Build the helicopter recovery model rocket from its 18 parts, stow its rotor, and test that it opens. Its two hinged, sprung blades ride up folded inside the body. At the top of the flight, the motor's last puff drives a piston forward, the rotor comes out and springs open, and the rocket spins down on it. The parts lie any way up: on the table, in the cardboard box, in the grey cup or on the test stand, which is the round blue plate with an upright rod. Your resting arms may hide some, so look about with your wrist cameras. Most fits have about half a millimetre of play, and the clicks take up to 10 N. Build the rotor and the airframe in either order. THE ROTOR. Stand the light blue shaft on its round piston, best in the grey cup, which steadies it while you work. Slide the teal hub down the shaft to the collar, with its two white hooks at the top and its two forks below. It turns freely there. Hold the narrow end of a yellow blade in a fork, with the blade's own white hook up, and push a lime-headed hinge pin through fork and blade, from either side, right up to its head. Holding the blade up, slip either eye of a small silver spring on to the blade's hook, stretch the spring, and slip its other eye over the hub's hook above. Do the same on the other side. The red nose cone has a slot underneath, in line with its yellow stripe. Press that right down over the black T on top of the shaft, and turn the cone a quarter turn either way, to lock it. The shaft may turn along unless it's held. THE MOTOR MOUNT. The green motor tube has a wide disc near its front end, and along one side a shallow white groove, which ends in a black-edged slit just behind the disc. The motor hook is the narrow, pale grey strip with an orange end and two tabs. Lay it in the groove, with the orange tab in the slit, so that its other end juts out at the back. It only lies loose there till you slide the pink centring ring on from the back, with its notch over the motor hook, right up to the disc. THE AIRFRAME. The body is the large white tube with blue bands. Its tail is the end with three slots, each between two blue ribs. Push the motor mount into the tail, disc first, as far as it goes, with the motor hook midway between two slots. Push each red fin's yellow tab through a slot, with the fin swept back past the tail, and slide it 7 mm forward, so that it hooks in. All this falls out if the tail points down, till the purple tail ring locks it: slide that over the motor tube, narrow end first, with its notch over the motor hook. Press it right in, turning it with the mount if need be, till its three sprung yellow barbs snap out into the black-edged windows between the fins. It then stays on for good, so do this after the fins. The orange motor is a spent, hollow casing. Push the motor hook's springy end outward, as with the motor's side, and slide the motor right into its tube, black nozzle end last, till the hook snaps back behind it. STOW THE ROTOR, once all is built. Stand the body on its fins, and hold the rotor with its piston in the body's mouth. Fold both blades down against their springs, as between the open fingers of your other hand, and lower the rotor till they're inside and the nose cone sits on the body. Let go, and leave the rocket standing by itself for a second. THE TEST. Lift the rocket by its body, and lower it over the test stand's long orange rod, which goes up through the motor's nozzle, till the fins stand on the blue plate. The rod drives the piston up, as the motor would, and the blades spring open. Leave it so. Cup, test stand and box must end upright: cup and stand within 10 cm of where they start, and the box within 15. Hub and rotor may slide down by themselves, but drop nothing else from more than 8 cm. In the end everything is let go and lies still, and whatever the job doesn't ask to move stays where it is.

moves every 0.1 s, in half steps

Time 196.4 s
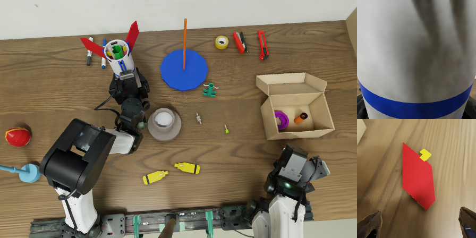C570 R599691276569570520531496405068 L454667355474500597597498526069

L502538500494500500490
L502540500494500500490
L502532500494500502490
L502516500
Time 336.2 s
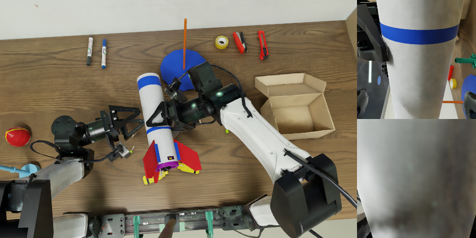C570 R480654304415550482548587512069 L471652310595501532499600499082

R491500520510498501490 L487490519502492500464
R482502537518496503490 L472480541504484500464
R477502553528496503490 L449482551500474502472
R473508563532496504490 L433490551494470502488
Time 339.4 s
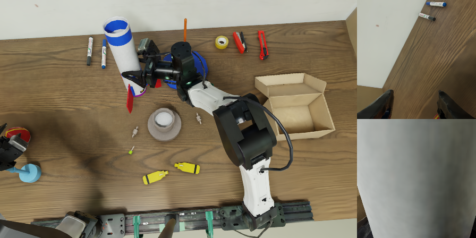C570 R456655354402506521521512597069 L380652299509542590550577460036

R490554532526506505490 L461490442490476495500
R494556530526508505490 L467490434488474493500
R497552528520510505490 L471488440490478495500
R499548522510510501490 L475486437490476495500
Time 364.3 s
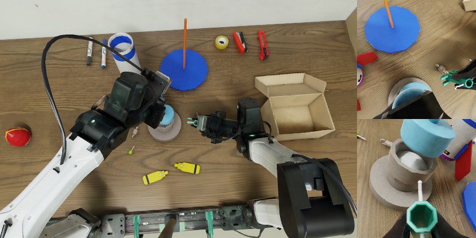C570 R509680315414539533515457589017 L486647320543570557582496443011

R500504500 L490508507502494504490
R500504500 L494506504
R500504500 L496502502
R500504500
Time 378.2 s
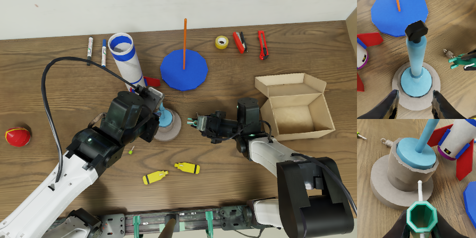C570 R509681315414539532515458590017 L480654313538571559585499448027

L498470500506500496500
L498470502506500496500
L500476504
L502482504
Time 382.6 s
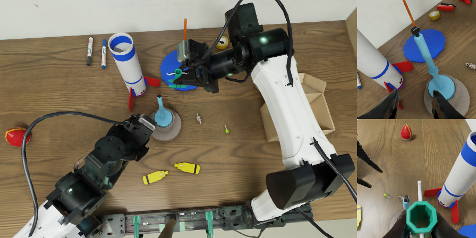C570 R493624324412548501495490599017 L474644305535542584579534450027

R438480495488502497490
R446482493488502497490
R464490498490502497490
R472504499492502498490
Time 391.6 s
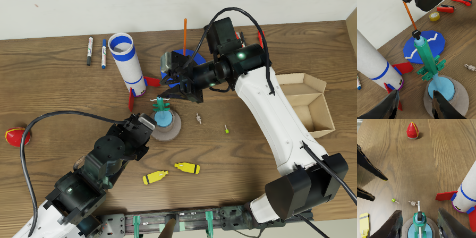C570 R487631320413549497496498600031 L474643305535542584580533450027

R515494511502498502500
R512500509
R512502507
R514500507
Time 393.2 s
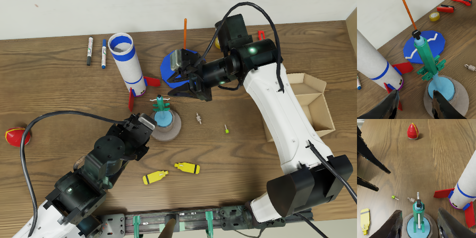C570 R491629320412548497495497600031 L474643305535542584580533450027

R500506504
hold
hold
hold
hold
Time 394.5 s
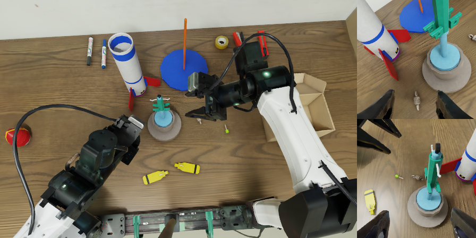C570 R504643313416555504504499600054 L464657302529560575582524449034

R553566451507508486500 L460588462466492496500
R549568448507508486500 L460586458466492496500
R547568446505508486500 L462586456466490494500
R545570444505508486500 L466580454466490494500
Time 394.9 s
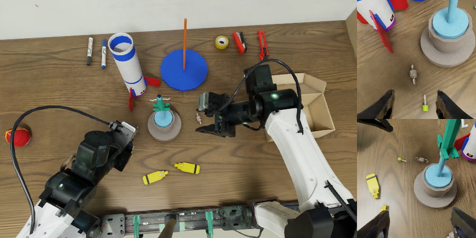C570 R511653305419559508508498600054 L457667297525572565585515450034

R543572444505508486500 L467580450464490492500
R541572442503508486500 L469576448466488492500
R539572442503506486500 L473574447466488490500
R537574442503506486500 L475572445466488490500
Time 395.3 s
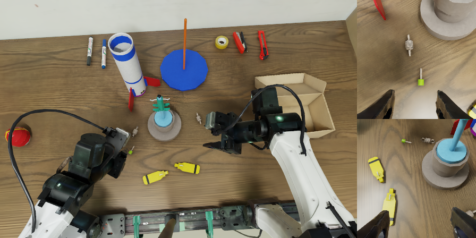C570 R517663297423562511513498599054 L452677291523581554589505454034

R535576442503506486500 L477570445468488490500
R531578440501506486500 L490564459476494493500
R529578439501506488500 L501560476484498493500
R529580439501506488500 L505558488488500495500
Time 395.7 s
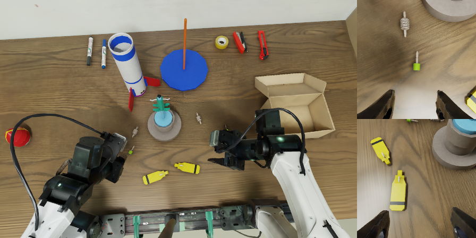C570 R521674288426566514516498599054 L451683288525584548590498456034

R527580439501504488500 L503548490490500499500
R523574443501504488500 L499540486492500502500
R519566449501502488500 L499528486
R516558457501502490500 L497524488
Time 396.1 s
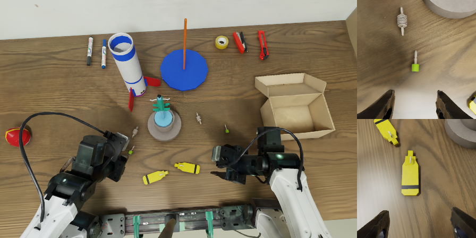C570 R524683280429568515519497598054 L451685288525585546590497456034

R512542471500502492500 L495524488
R501538476500500494500 L495524486
R493536480 L495526486496498504500
R491538476 L493526486
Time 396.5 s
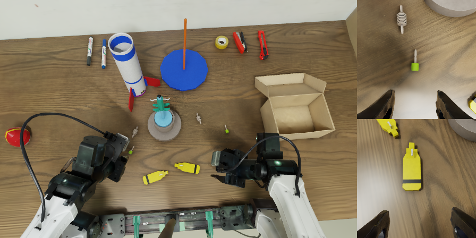C570 R525687279429569518519494598054 L451687287525586545590497456034

R489534473492500496500 L493520490
R491532476492502498500 L494510496
R493530478492502498500 L496504500
R493526484492502498500
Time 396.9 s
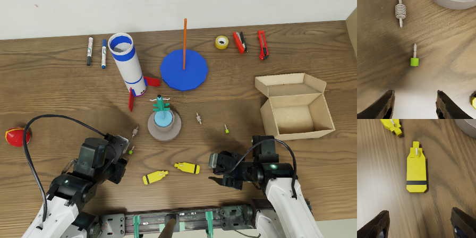C570 R523689278429569517518495598054 L451688286524587544590497456034

R492520492494502498500 L498500500
R494518494494502498500
R499520490492502498500
R499520486492502498500
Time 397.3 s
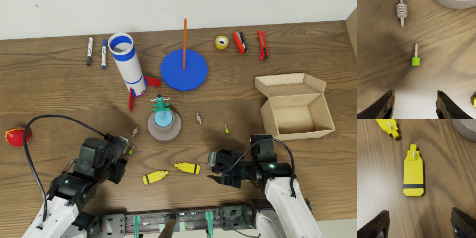C570 R522689279429568517519495598054 L451689287524587544590498457034

R499518486494502498500
R499516488
R499516486
R501516486
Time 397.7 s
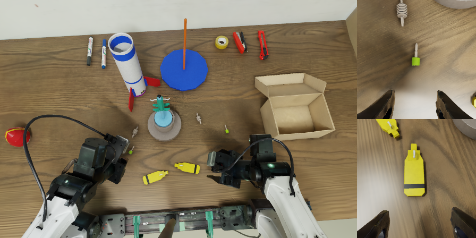C570 R522690278429568516519497598054 L451689287524587544590498457034

R501514486
R500510492
R500504496
hold
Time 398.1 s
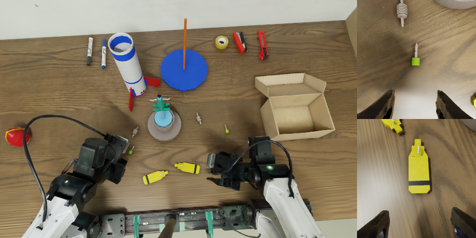C570 R522691277430569516520498598054 L451689287524587544590498457034

hold
hold
hold
R498502500500498498500 L500508508502500502500
R498504504 L501518514502502504500
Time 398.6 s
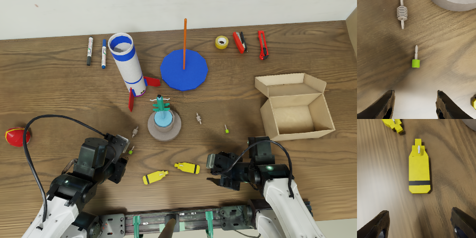C570 R522691277430570516519497598054 L451688288524585546590498456034

R484520509 L507546524
R471534511 L509568522494504506500
R474536499492504498500 L504568508490504507500
R476538493486508497500 L502556502490502505500
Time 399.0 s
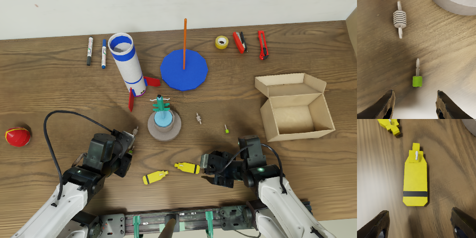C570 R517695279429569517516492598054 L453696293523586545589499455034

R476532497490508499500 L504540506
R476532497488508499500 L504538504
R484526493488508499500 L500534498494500502500
R490524495490506497500 L498528496494500502500
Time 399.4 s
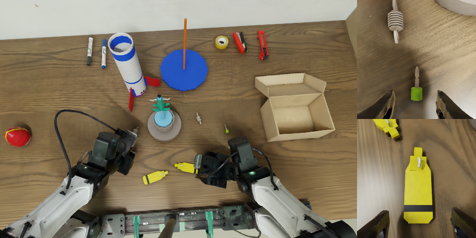C570 R513699279429568517517494598054 L454700295524586545589499455034

R492520500492506498500 L498522496
R492520500494504498500 L498520496
R492518500494504498500 L498518496
R492518500494504498500 L498518496
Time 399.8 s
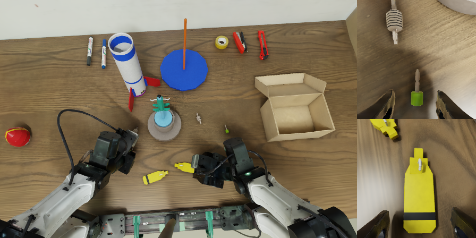C570 R511701279429569517518495598054 L454701295524586545589499455034

R492518500494504498500 L498516494
R494516500494502498500 L498514494
R498514498494502498500 L498514492
R500508500 L498512494
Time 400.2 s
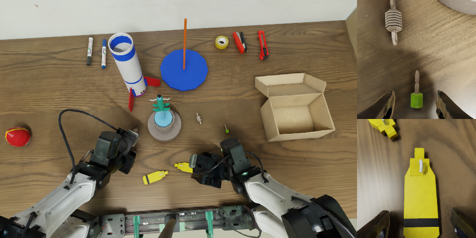C570 R510703279430569516519496598054 L454702295524586545589499454034

R502504500 L498512492
R502504500 L498512494
R502504500 L498510494
R502504500 L498506496
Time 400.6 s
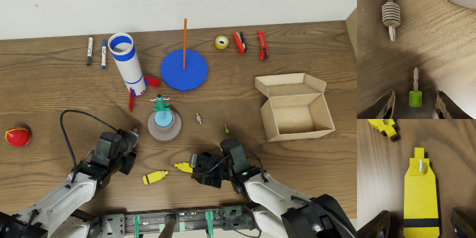C570 R510703279430569516519497598054 L454703295523587544589499455034

hold
R500502500500502498460 L498502498500500500465
R500502500500502498460 L498502498500500500465
R502502500500502498467 L496502498498500500489
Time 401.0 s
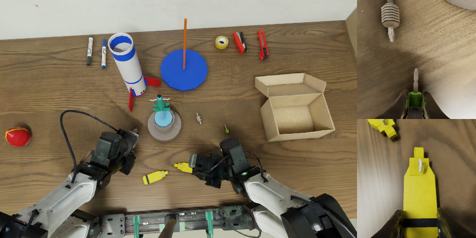C570 R510703279430569516519497598029 L455703295524587544589499455010

R502502500500500498472 L496502498498500500491
R502502500500500498472 L498502498498500500491
R502502500500500498472 L498502498500500500490
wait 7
R495478512504500502490 L503472512506500498490
R491456522508500502490 L509442526510500497490
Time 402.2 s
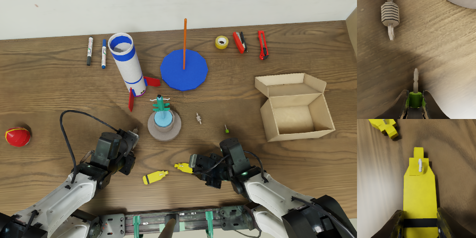C570 R510703279431571515520498598029 L454703294523587542589498455010

R494428536514496505490 L525408519511488491490
R495406552520492509490 L543378524513476485490
R495384564525484511490 L555358521513464477490
R495376564527478511490 L553358513509452472490
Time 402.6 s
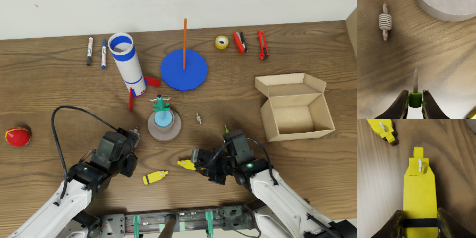C570 R513694282434574512518499598029 L459690290523588541592494462010

R494370568525474513490 L559364521507446472490
R496368574525472513490 L568368536505444472490
R493372594525474515490 L579374554507446472490
R492382608525476515490 L587386563507450472490
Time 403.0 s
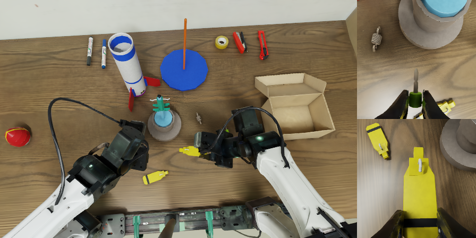C570 R514677292434574508508496600029 L470674293522587545597485482010

R490400608523480515490 L581406556507458474490
R493418602521482515490 L574418550507464478490
R493430594519484515490 L568426542507468480490
R497436594517486517490 L564432541507472482490
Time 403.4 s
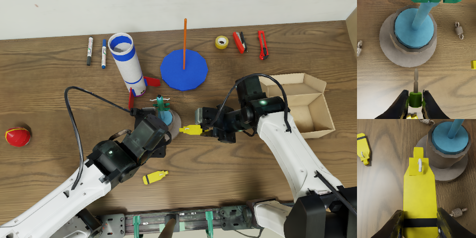C570 R515668306432573506500492600029 L482666299521585548598478496010

R499440592517488517490 L556438541509476482490
R502444586517490517490 L548444537509480484490
R500452568515492515490 L538452530507484488490
R485458551513492515490 L524462531507488490490
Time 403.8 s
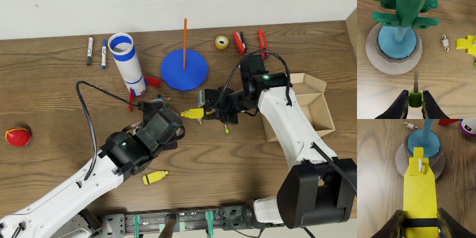C570 R516664317431572505496489599029 L488662302520584550597474504010

R474462541509494514490 L512472533506492492490
R468466534507494514490 L504476532506494494490
R468468528505496514490 L506474532506496494490
R469468522503496514490 L508472530506496492490
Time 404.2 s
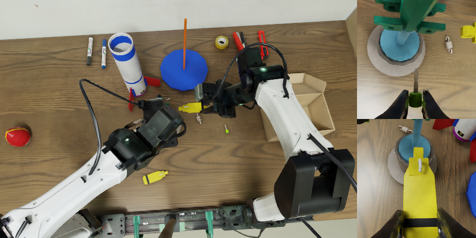C570 R514662321430572505493487599029 L488664304518585549597476507010

R475476515503498512490 L513468527508498492490
R479482511501500512490 L515466521508500492490
R482490505499500510490 L515466519508500492490
R482496503500502508490 L515466519508500492490
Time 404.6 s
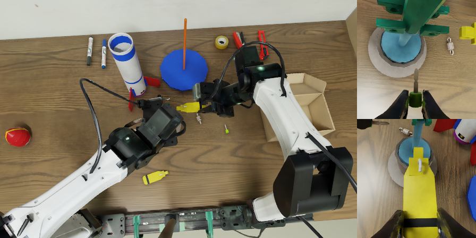C570 R512662321430572504493487599029 L487665304518585549597476508010

R484496503500502508490 L515468519508500492490
R488496503498502508490 L515468519508500492490
R492494504500502508490 L515468519508500492490
R492492504500502508490 L511472515506500494490
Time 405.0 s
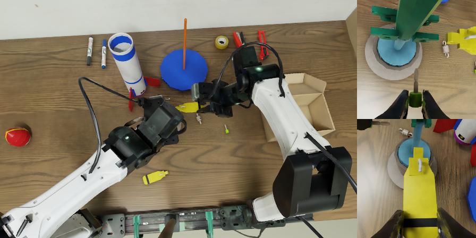C570 R512662321430572504493487599029 L489662306519584551596474507010

R492492504500502508490 L505482510
R492492504500502508490 L502492506
R492494502500500506490
R492494500500500506490
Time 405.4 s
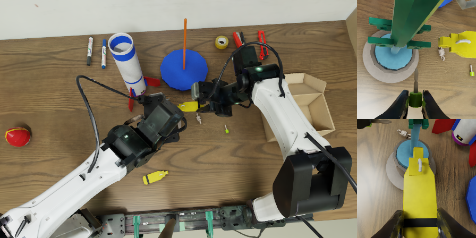C570 R511662321430571505494487599029 L489661307520583552596473507010

R494494500
R494496500
R496498500
hold
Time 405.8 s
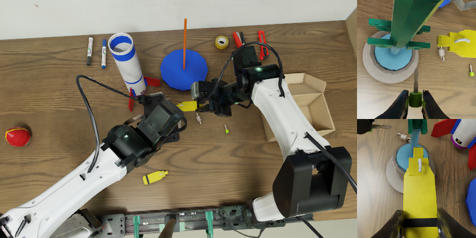C570 R510662321428570505494487599029 L489661307520583552596473507010

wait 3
R496498496500498502490
R490496493498498504490
R490496493
R488496495
